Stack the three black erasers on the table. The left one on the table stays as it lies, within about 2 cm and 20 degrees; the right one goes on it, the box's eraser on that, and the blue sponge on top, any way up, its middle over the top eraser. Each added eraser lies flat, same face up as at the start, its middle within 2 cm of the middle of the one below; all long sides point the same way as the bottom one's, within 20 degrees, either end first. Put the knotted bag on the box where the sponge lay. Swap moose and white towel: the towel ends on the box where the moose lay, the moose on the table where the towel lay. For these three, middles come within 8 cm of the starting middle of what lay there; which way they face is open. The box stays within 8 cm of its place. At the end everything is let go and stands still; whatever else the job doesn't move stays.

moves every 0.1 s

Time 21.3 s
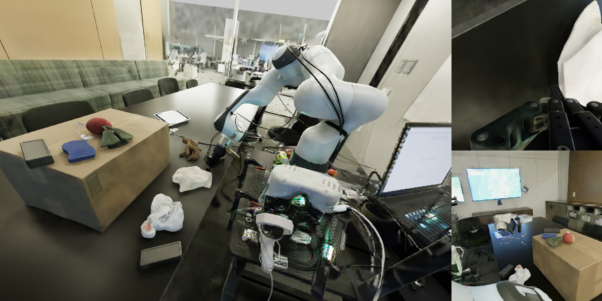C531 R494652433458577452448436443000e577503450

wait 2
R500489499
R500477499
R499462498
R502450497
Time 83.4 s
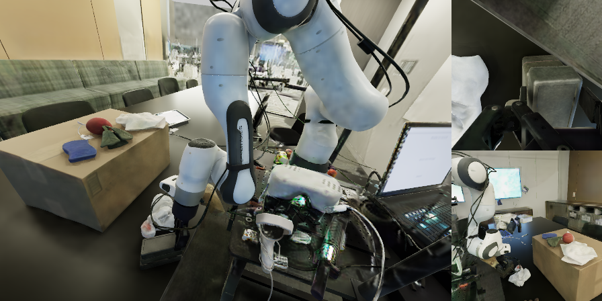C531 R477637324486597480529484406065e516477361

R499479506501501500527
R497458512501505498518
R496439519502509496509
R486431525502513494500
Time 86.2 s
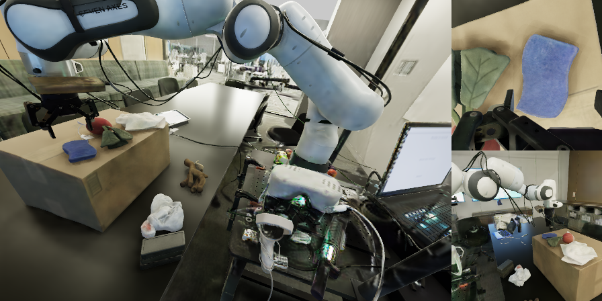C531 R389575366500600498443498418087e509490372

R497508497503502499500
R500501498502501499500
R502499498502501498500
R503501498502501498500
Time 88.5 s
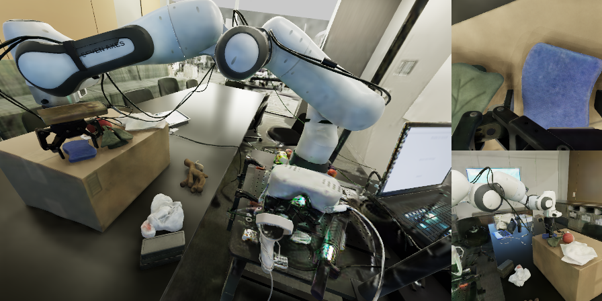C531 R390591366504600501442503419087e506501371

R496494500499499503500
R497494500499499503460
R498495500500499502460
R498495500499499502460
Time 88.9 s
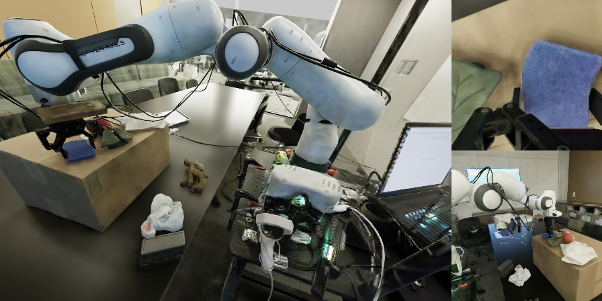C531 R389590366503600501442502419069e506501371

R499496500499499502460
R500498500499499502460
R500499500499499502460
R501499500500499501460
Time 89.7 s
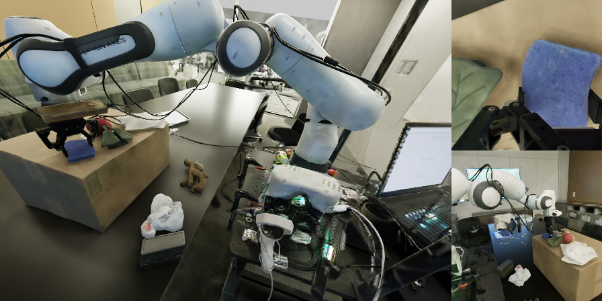C531 R389589366502600501442501418064e506498371

R500486500
R499473500
R509457494500494500490
R520446490500489499490
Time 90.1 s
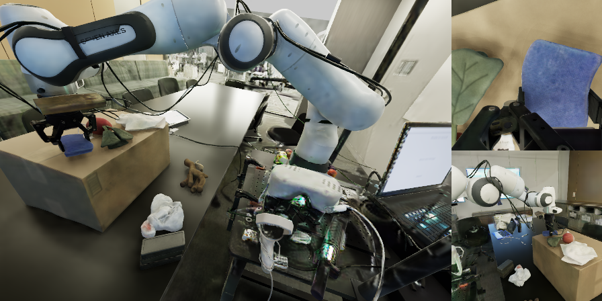C531 R388582366499600501445500416064e508494371

R543460479500485498490
R561478470499483497490
R573500464500481498490
R585518463500480496490
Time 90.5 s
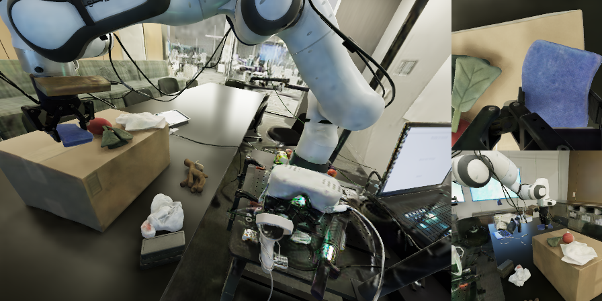C531 R396570357495600500459498409064e516476370

R597535464501480494490
R603546465502480493490
R601546467502480494490
R593536467501480496490
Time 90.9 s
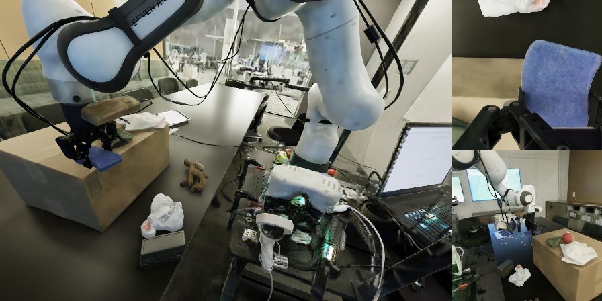C531 R422582345501600500479501402064e526462369

R579521468500481499490
R570511468500481501490
R563511468500481502490
R559515468500481502490
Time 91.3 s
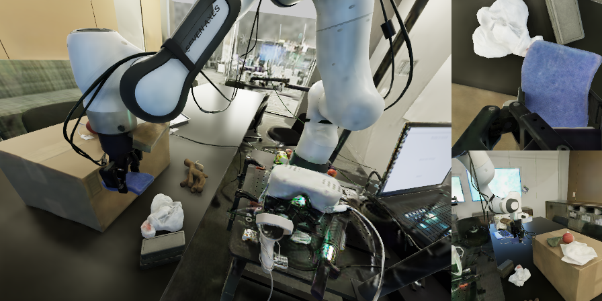C531 R446590335503600501499501400064e534455367

R552525468500481503490
R546533468499481503490
R536544471499481502490
R528552473499481502490
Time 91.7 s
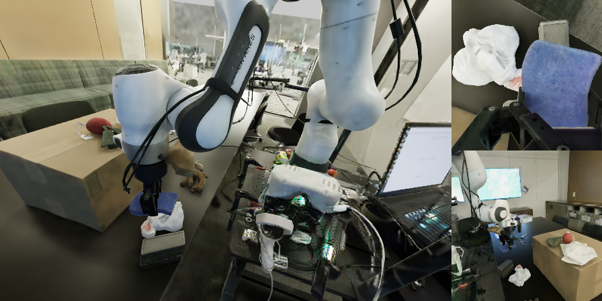C531 R465601327502600502519501402064e536453364

R514561476499481502490
R503570480499482502490
R492568484499485501490
R484564487499488501490
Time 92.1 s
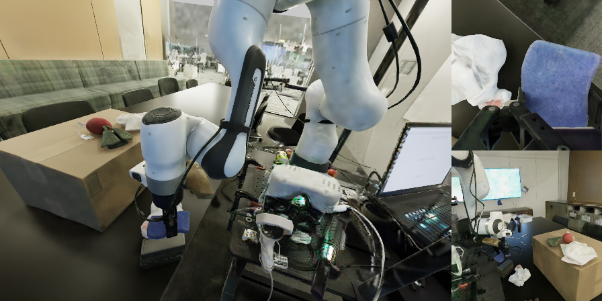C531 R474619324502600501536500407064e528460361

R476554489499492502490
R471547490500496503490
R470532491500498503490
R471521490
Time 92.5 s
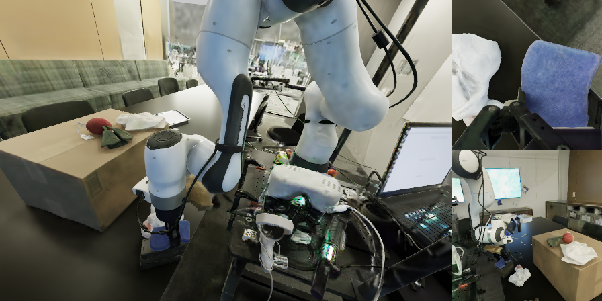C531 R475630324503600500541499409064e521469359

R472512491
R473508492
R475506493
R476507493
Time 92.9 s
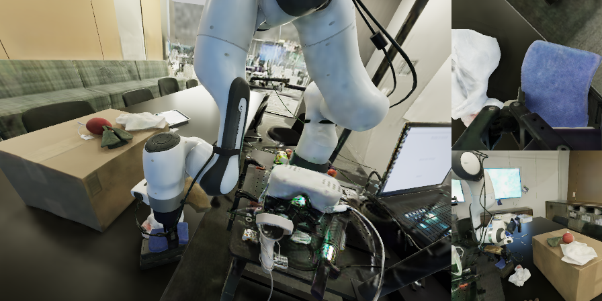C531 R473631323502600500541499409064e520470359

R477506493
R479504493
R482501495
R488498498
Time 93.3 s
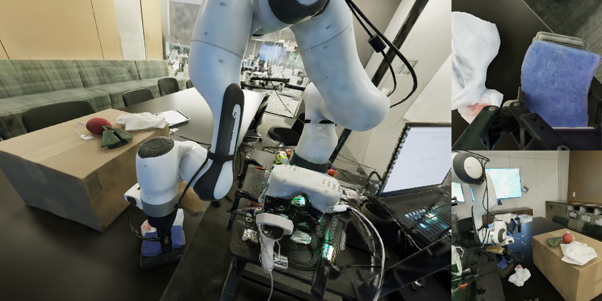C531 R469633321501600500542500409064e518473357

R494497500
R499496501
R502497502
R504497502
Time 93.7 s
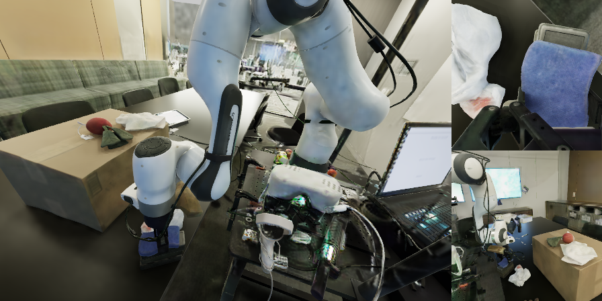C531 R467633321500600500541501409064e518474357

R503497501
R503497501
R502497501
R502497500
R502497500
R502497500
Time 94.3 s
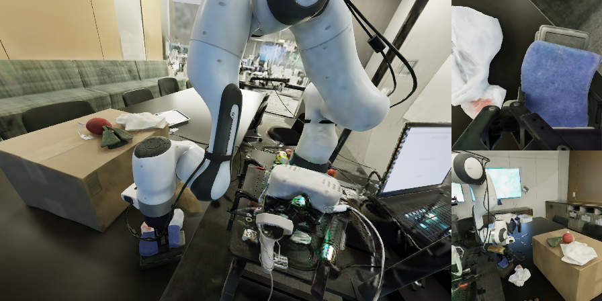C531 R467633322500600501541501409064e518473357

R502497500
R503498500
R503499500
R502500500
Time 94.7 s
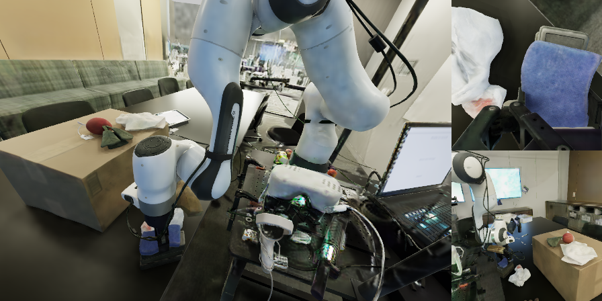C531 R468633322500600501541501409064e519473357

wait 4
R500505499
R500510499
R500510499
R499510499
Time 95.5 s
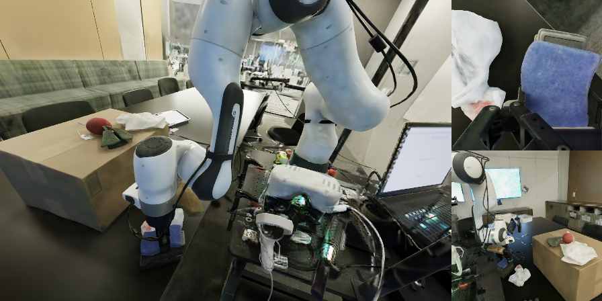C531 R468633322501600501541501409063e519473357

R498508499500500500524
R497506499500500500524
R497491499499500500524
R497476499499499501517
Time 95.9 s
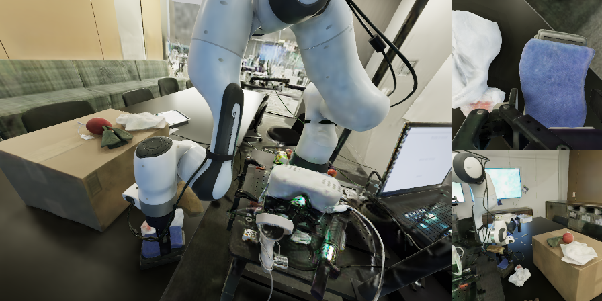C531 R468632321501600501541501409083e519472358

R496457508498494502508
R496441519497489503500
R495444542496485504500
R495453561495483505500
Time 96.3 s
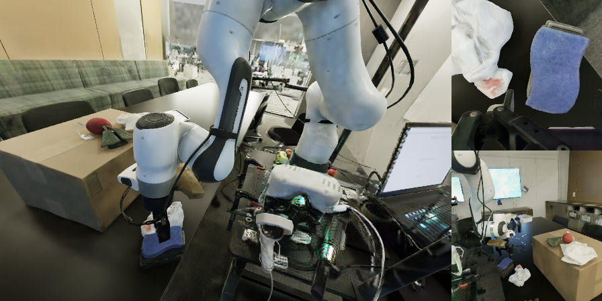C531 R465618326497600498550500413087e525464365

R495468574495482505500
R494479576494482506500
R490500566493481507500
R487517557493481508500
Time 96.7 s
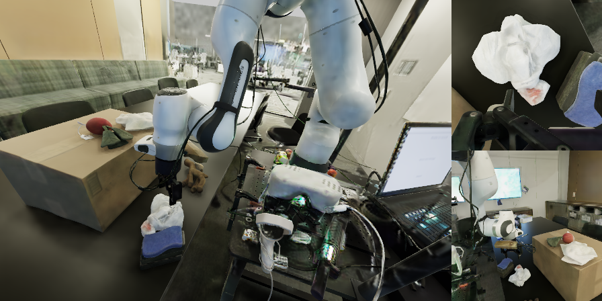C531 R464613350494600495563500423087e530458380

R486533532493484507500
R486545509493487507500
R486539496494491505500
R485528492496494504500
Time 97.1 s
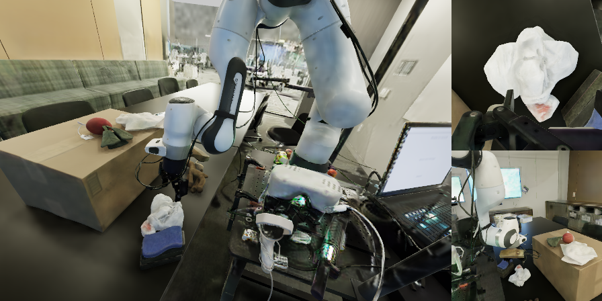C531 R465621357491599490571499430087e527464387

R484516493497496504500
R483508497498497504500
R484505499499497504500
R486505500499498504500
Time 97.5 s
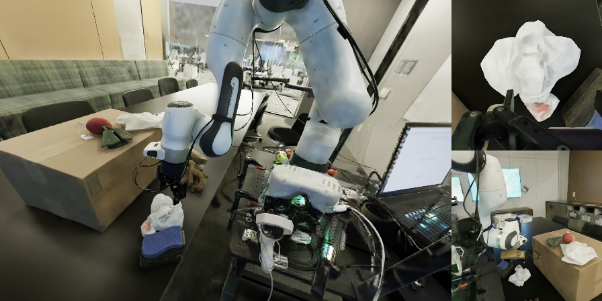C531 R463623355490599489573500431087e524466387

R489506500499498503500
R494506499
R497504499
R499502500
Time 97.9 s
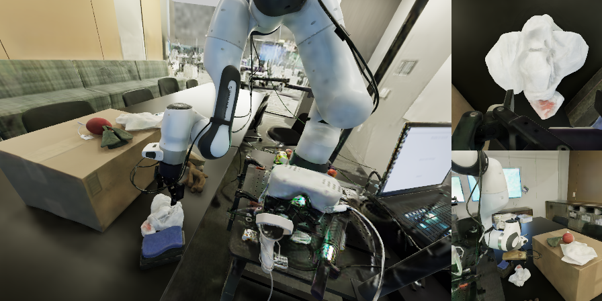C531 R461625355488599488574500432087e523468387

hold
hold
R501498500
R501498500
R501498500
R501498500
R501498500
R501498500
R501498500
R501498500
R501498500
R501498500
R501498500
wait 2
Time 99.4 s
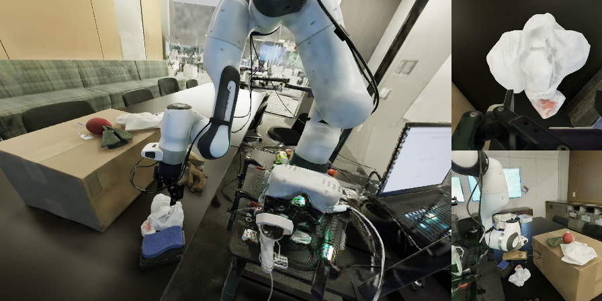C531 R460625355488599488574501433087e523468387

R502500500
R502500500
R502500500
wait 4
R498510499
R495520498
R494530496
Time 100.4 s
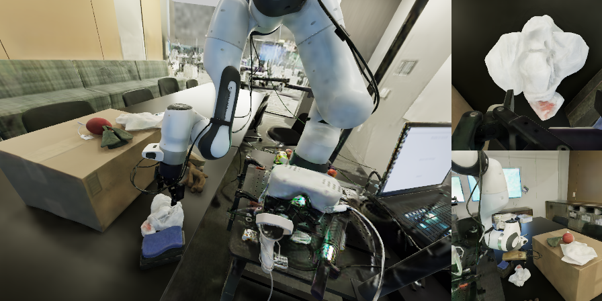C531 R461625355489599489574501433087e522469386

R491539495
R488545493
R487548493
R487547494
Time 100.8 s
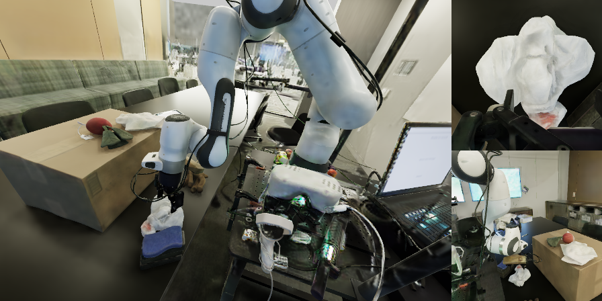C531 R461634354490599489574500433087e517475383

R487545494
R487540495
R488536496
R489528498
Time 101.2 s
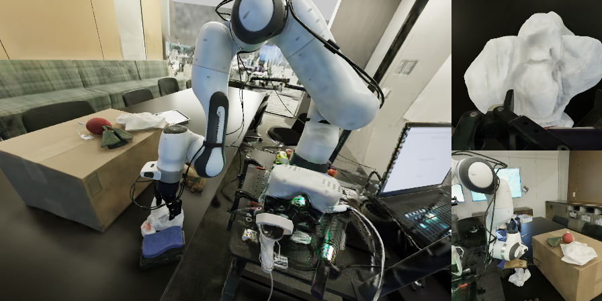C531 R459643353490599489574500433087e513482382

R491521499
R494512500
R497506501
R498505501499501501460
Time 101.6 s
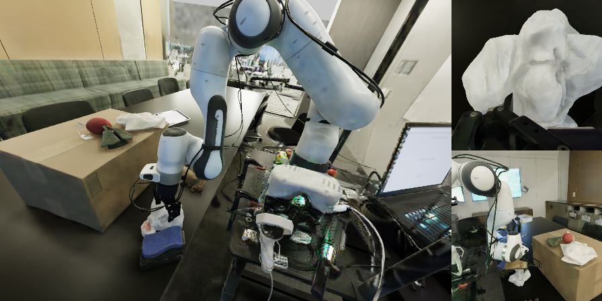C531 R459644352489599488574500433085e512484381

R498505501500501501460
R499505501500501501460
R499505501500501501460
R499505501500501501460
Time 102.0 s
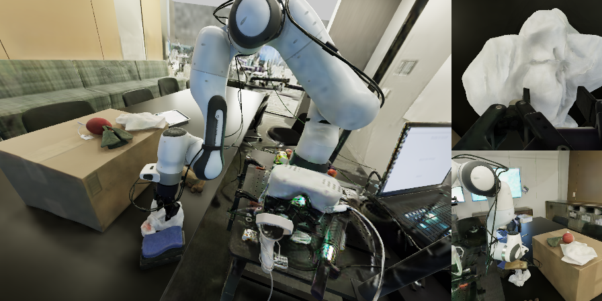C531 R458644352489599488573500432050e512484381

R499505501500501501460
R499505501500500501460
R500505500499500501465
R500505500499500500474
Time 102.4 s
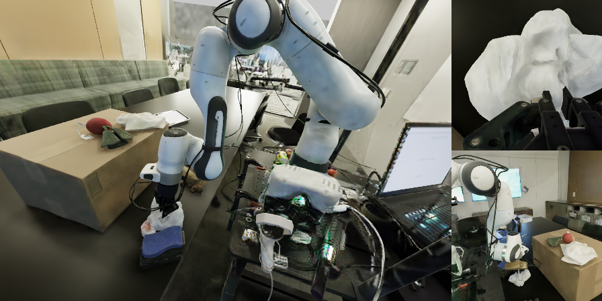C531 R458644353488599489573501432011e512485380

R500505500499500500484
R500503500499500500493
R499503500
R499503500
R499503500
R499503500
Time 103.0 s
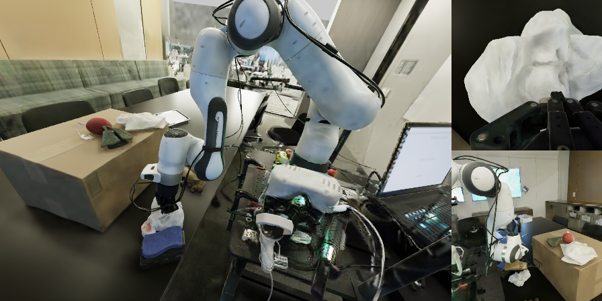C531 R458645353488599488573501432000e512485380

R499502500
R499502500
R499502500
R499491500
R499480501
R499464502
R500449505
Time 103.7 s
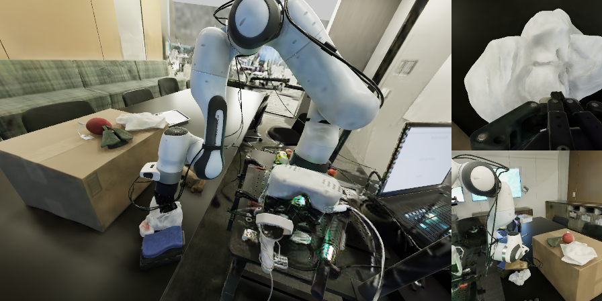C531 R457642352486598486572500431000e513483383

R503441508
R508438511503498498499
R512452510504498497499
R515467508504497497499
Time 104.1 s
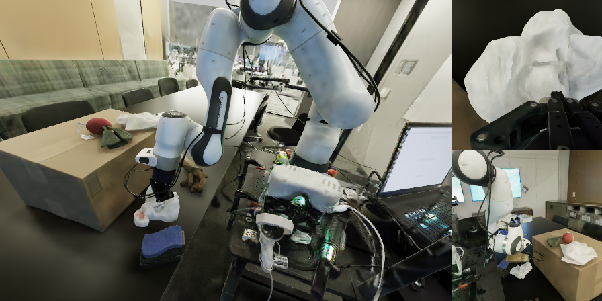C531 R454630354485598486572501430000e518475387

R516480505503497497499
R515487502502497497499
R513490502502498497499
R510490503502498497499
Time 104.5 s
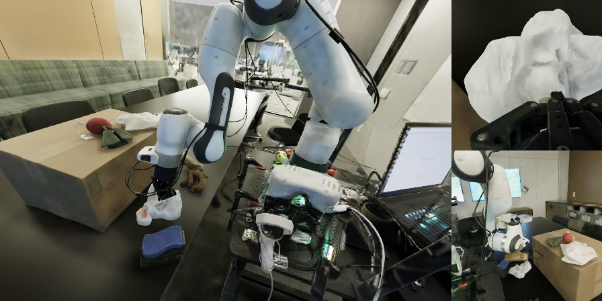C531 R456628354487598487572500431000e520472388

R508489503502498498499
R505491503
R503494502
R501498500
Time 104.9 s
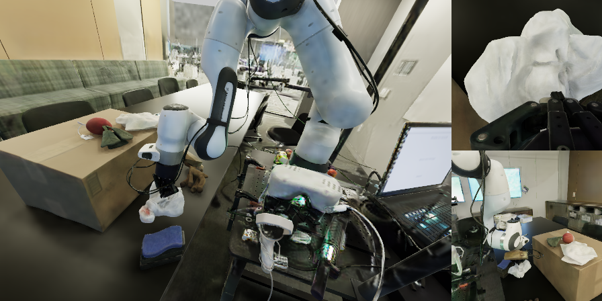C531 R458625355488599488574501432000e522470388

R500500499
R499502499
R498502499
R498502499
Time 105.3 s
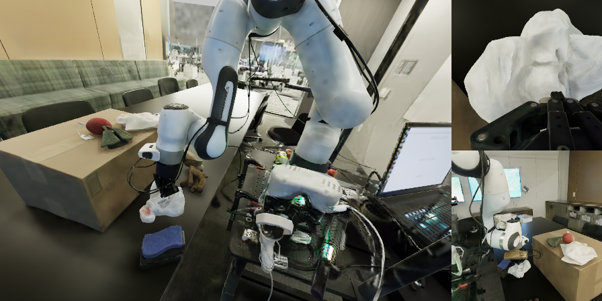C531 R458625355489599488573500432000e522469388

R498502499
R498502499
R498502499
R498502499
R498502499
R498502499
R498502499
R498502499
R498502499
R498502499
R498501499
hold
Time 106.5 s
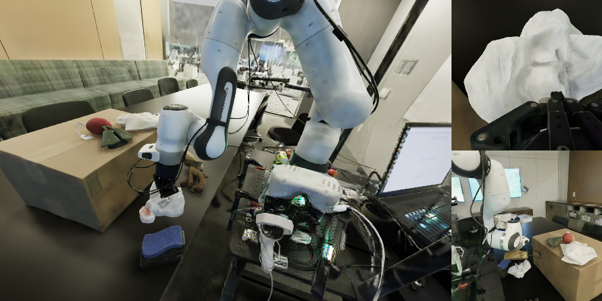C531 R458626355489599488573500432000e522470388

hold
hold
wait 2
R499485499500503500499
R498471500501505500499
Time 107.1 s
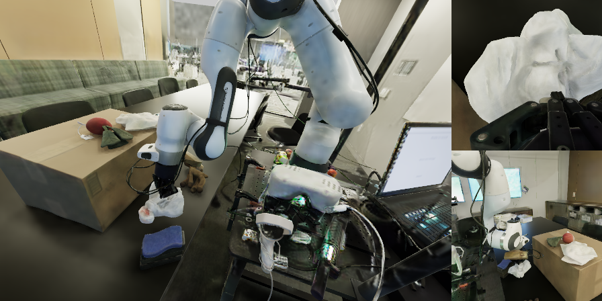C531 R457625354488598487573500432000e522469388

R492450500501509500499
R489433504502511499499
R484424507502513498499
R481422509503514498499
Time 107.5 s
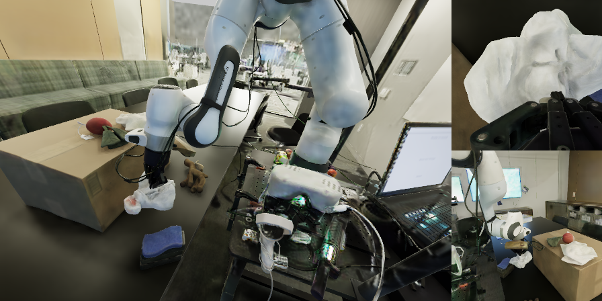C531 R450609352486598487566499425000e529462388

R478425509503514498499
R474429508503514498499
R471432506503514498499
R469433505502515498499
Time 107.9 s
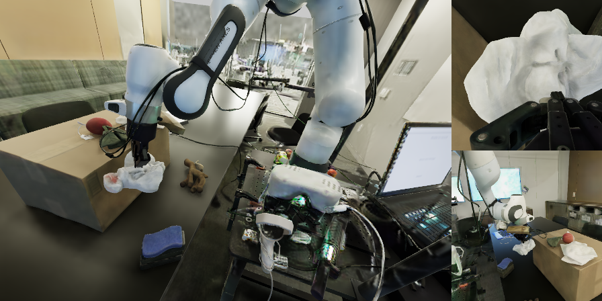C531 R440588352485598490557500418000e537454385

R468433505502515498499
R467433505502515498499
R465434505502515498499
R463435504501515498499
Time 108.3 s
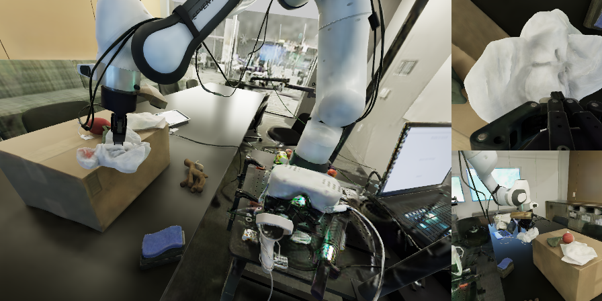C531 R429569352485599493546501411000e541451382

R458438504501515498499
R454442503501516498499
R445453506500516498499
R437464508500516498499
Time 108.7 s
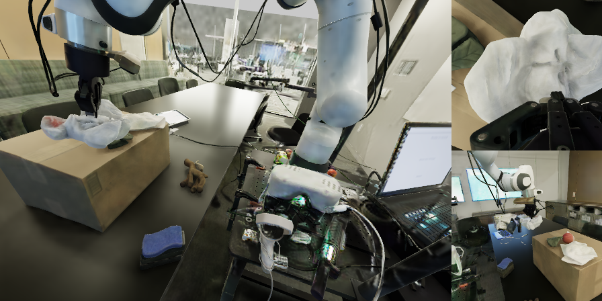C531 R416550352484599495534501406000e538452380

R429489513500515498499
R423509518501515499499
R424533521502516499499
R427548523502516499499
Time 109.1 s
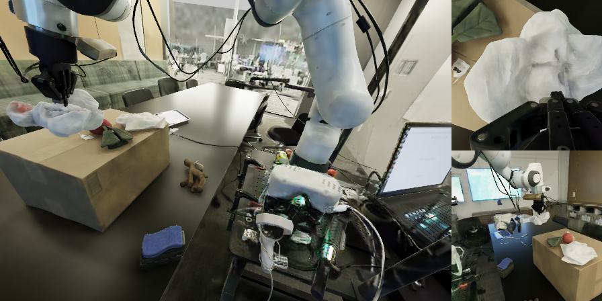C531 R397549354483598495522499402000e525464380

R435558523502516499499
R440562523502516499499
R452557522503514499499
R462550520504512500499
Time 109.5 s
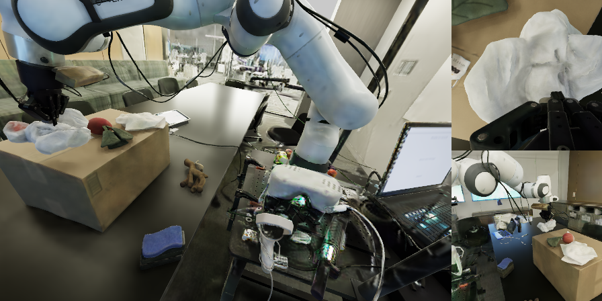C531 R383567358484599495510497401000e512483378

R475541516504509500499
R484534514504506500499
R491521513505505500499
R494511513505504500499
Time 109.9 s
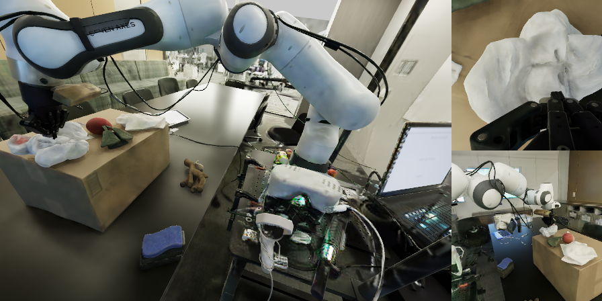C531 R379577359484599495507496400000e508494376

R496504513505504500499
R497501513505504500499
R498501513505503500499
R499502513505503500499
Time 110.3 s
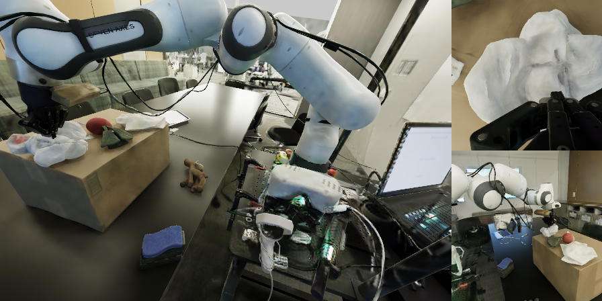C531 R378577360483598496506497400000e507495376

R500503511504503499499
R501503507503502499499
R500502503
hold
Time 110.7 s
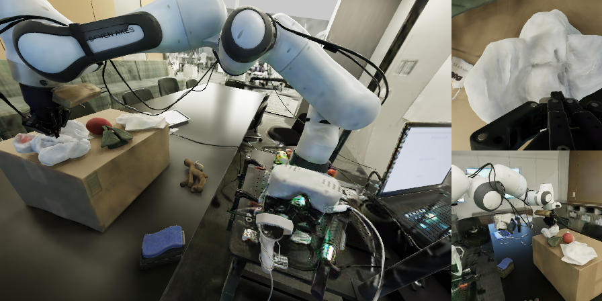C531 R378577362484599500504501400000e507496375

hold
hold
hold
hold
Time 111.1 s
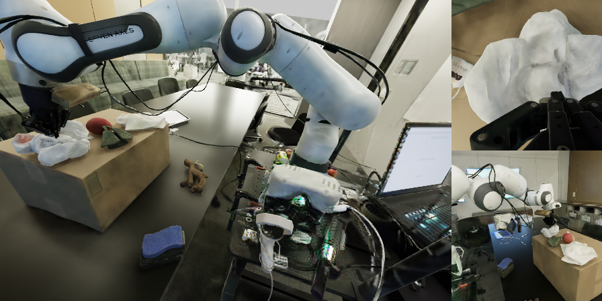C531 R377577362484599500504501400000e507496375

R501500500500500500540
R501500500500500500540
R503487500500500500540
R506473501500500500540
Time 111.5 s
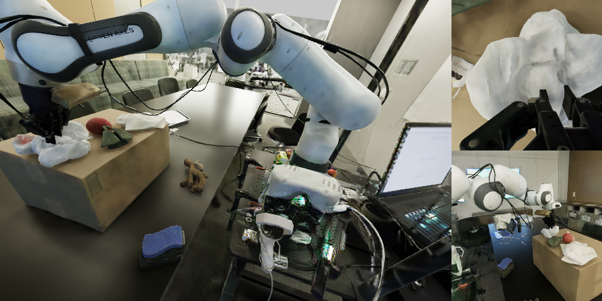C531 R377577362484599500504501400026e507496375

R509456501500500500540
R513443500500500500540
R517435500499501498540
R520434499498502496538
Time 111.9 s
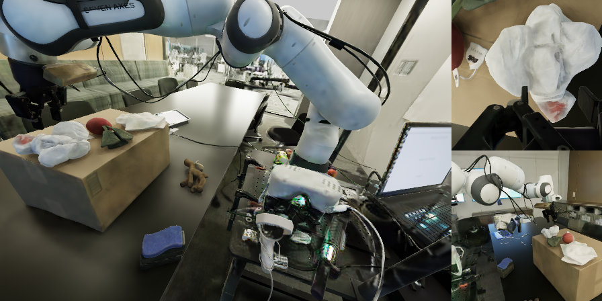C531 R378562363482598503503503400062e509489375

R528436503497505494529
R532437506496507493520
R543446513495508493511
R552455520495509492500
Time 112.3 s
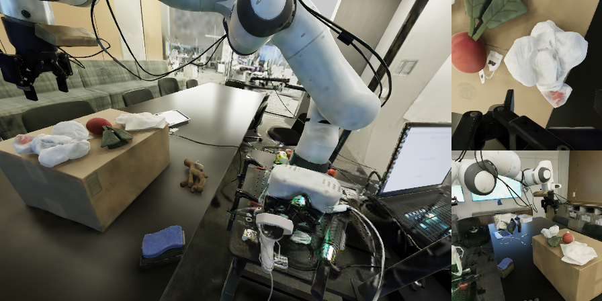C531 R385543367488599504496503400087e513480375

R561464525495509492500
R569470527496510491500
R573473525497509491500
R576474523497509491500
